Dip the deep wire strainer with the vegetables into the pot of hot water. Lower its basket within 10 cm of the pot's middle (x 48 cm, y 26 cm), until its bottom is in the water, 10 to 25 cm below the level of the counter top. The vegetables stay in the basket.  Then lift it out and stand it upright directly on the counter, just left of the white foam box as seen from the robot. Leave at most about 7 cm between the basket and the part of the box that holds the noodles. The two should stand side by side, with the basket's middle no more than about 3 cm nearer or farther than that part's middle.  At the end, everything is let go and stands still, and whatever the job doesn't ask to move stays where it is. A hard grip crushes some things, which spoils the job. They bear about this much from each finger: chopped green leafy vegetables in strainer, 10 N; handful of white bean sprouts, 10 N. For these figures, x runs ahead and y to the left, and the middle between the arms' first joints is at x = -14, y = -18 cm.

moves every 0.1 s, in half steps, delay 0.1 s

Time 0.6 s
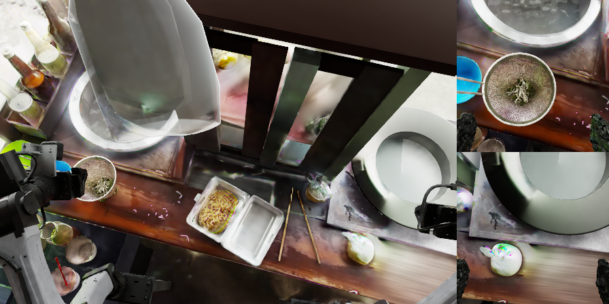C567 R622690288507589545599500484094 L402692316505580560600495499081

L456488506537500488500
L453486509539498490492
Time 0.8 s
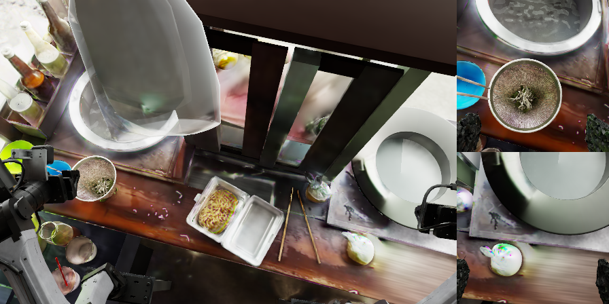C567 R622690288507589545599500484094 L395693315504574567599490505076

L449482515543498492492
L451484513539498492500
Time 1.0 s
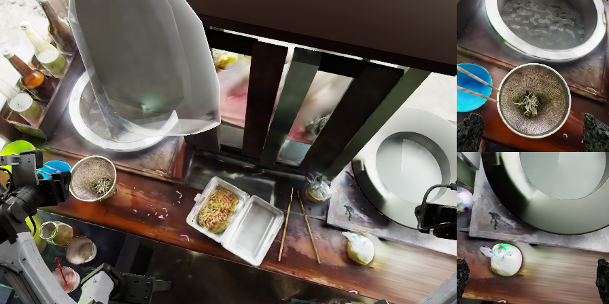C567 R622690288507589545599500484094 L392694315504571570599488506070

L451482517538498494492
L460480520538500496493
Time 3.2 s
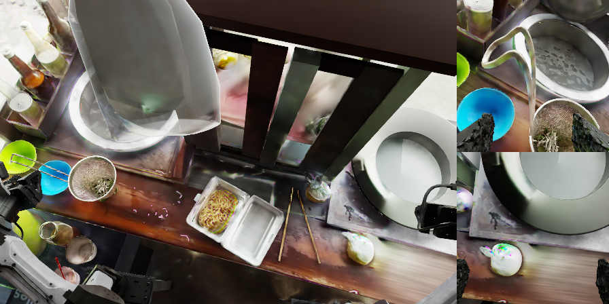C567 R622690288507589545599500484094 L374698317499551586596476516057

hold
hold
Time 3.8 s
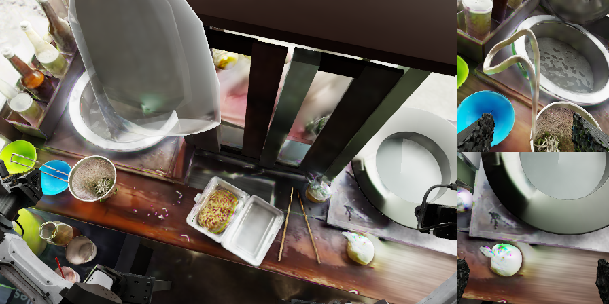C567 R622690288507589545599500484094 L373700320501550587596475514055

L501524548500512504488
L500520540500510504493
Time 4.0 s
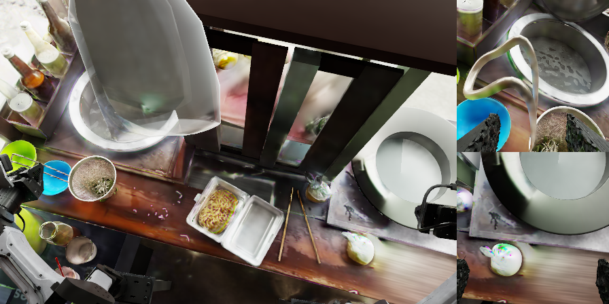C567 R622690288507589545599500484094 L374703326506550587596474509045

L501514526498506504479
L502510518498502502483
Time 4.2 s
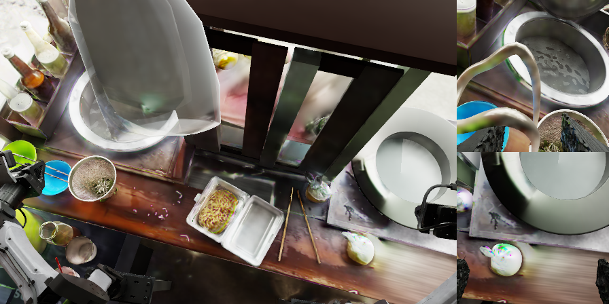C567 R622690288507589545599500484094 L373705328507550586596474507034

L503504512498500502476
L501504508498500502484
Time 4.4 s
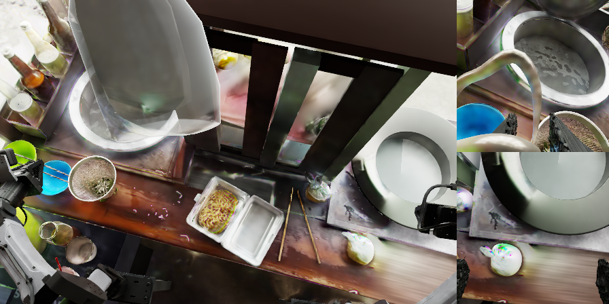C567 R622690288507589545599500484094 L374705328508550586596474506021

L500504504498500502492
L500506504
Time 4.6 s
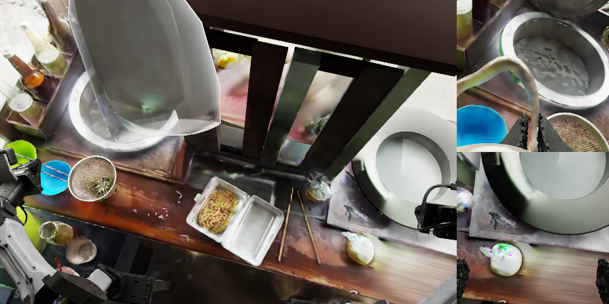C567 R622690288507589545599500484094 L374704329508549587596474506009

L500506504
L500506504
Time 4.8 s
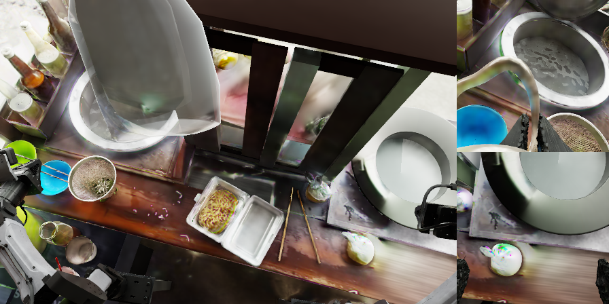C567 R622690288507589545599500484094 L374705329508549587596474506009

L500506504496498502491
L498504502496498502491
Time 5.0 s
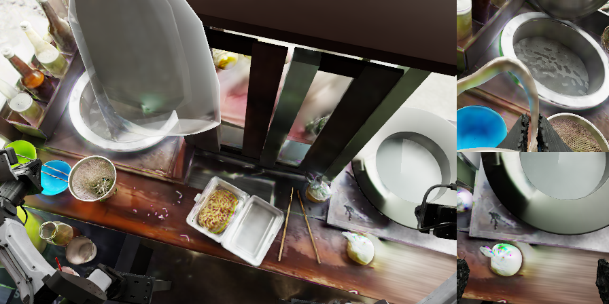C567 R622690288507589545599500484094 L374705329508549587596474506006

L500504498
L502504496496498498500
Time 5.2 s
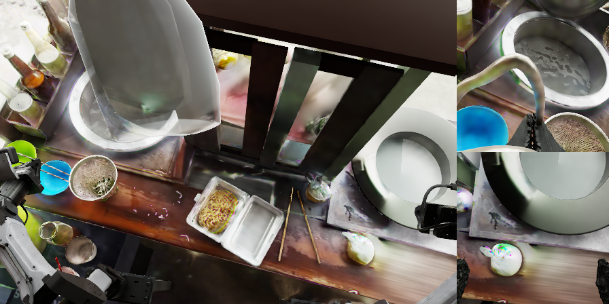C567 R622690288507589545599500484094 L374705329507550586597475506003

L503490494496500496500
L507478493493500495498
L507450493493500495498
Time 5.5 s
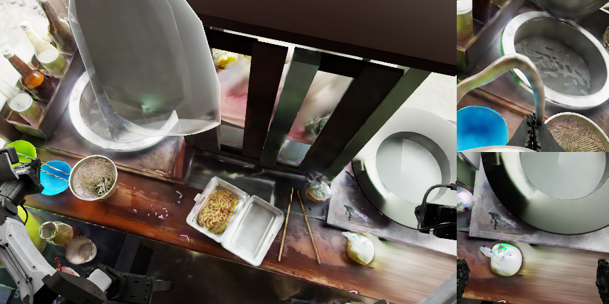C567 R622690288507589545599500484094 L374705329507551586596474507003

L507422493496500496498
L504404500502502502498
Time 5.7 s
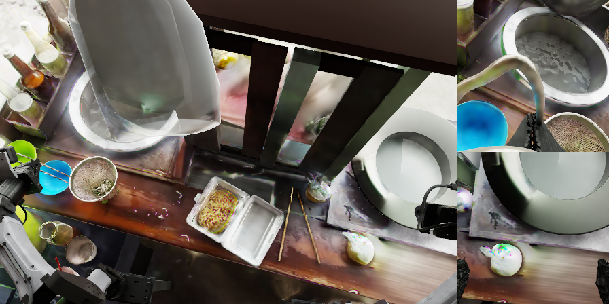C567 R622690288507589545599500484094 L374704329507553584596473508003

L502402502509502505498
L506434501506504501498
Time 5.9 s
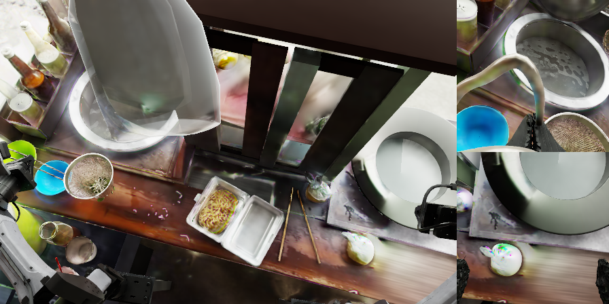C567 R622690288507589545599500484094 L373695329505552585597476509003

L510462497
L510474497
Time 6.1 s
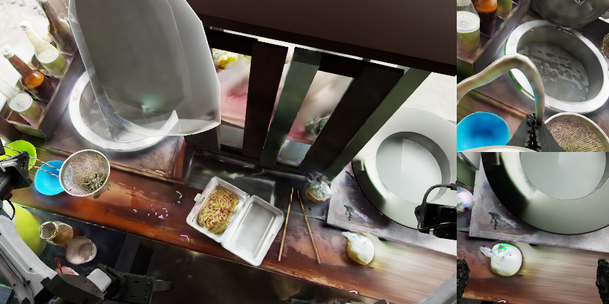C567 R622690288507589545599500484094 L372694330505552585597476509003

L510472497
L510468499506504501498
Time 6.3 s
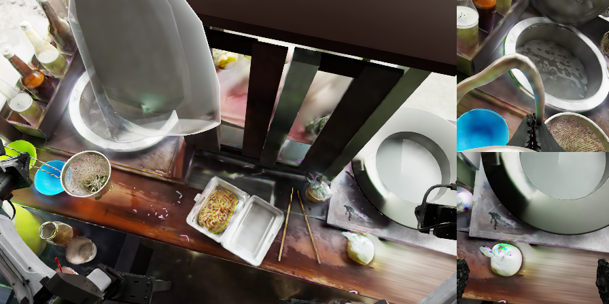C567 R622690288507589545599500484094 L373694329506553585596475509003

L508466499506504501498
L508468499506504503498
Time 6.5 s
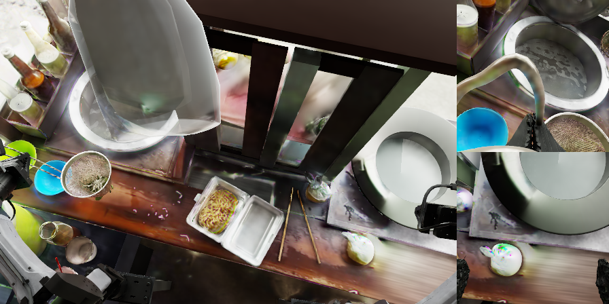C567 R622690288507589545599500484094 L373694329506553585596474509003

L508474499506504501498
L508486499
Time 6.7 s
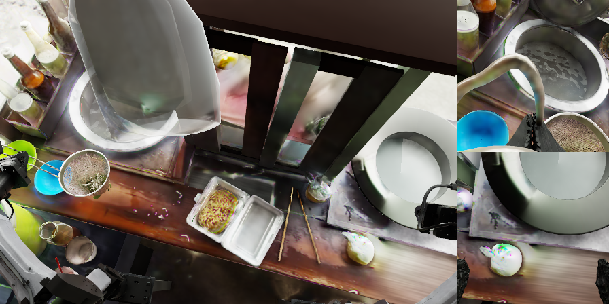C567 R622690288507589545599500484094 L373692329506552585597476508003

L508492499
L506494499
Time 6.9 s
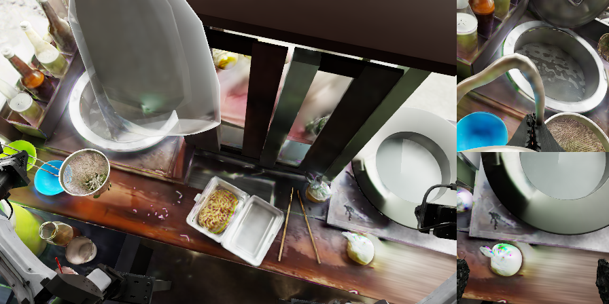C567 R622690288507589545599500484094 L373691329507552585597475507003

L502494498
L502494498
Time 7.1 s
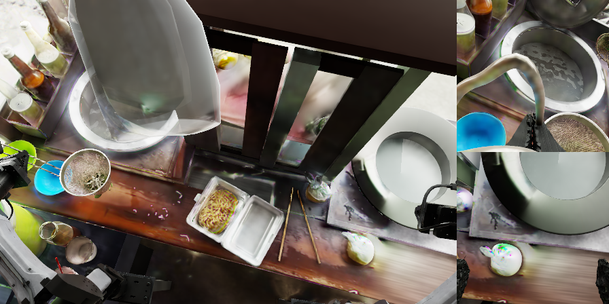C567 R622690288507589545599500484094 L374691329508551586596474507003

L500496498
L500496500
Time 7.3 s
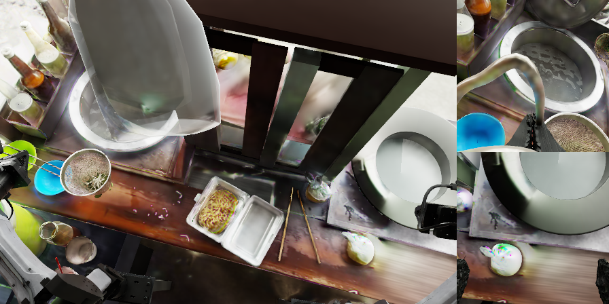C567 R622690288507589545599500484094 L374691330508551586596474506003

L500496498
L500496498
hold
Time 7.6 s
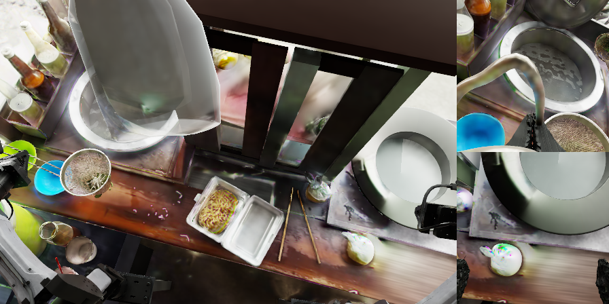C567 R622690288507589545599500484094 L374691329508551586596474506003

hold
hold
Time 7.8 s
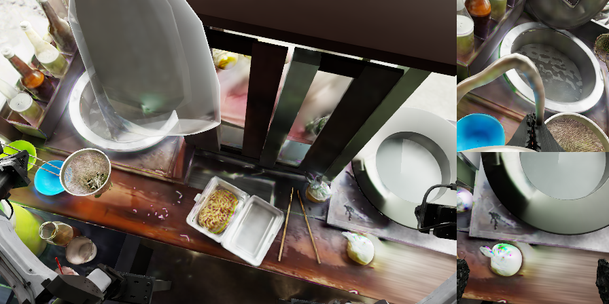C567 R622690288507589545599500484094 L374690329508551586597475506003

hold
L495498531500494502498
L490494559502490502498
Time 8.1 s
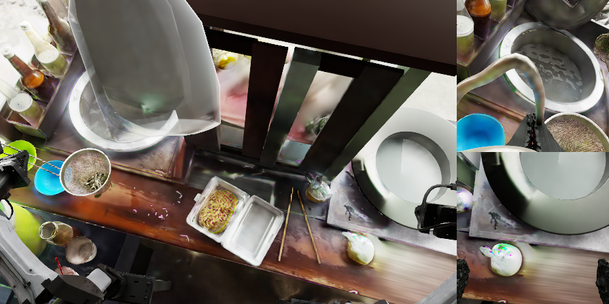C567 R622690288507589545599500484094 L374690329508551586597475506003

L486494560502488502498
L479496574502488502498
